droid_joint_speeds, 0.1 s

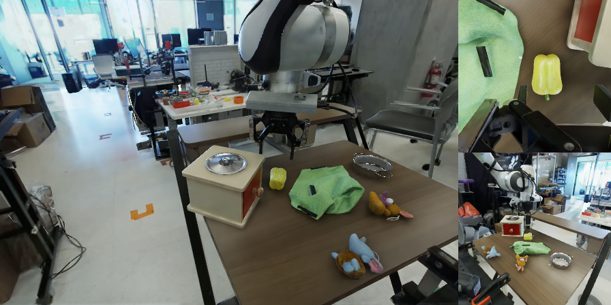R joints 33 59 -25 -80 30 134 36, 699 166 96, 1 1 -100, 62 78 1, 74. Camera 261 454 370, 84 -30 -46, -36 -93 -3

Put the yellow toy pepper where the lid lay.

[-0.02, 0.01, 0.02, 0.01, -0.02, 0.01, 0.01, 0.17]
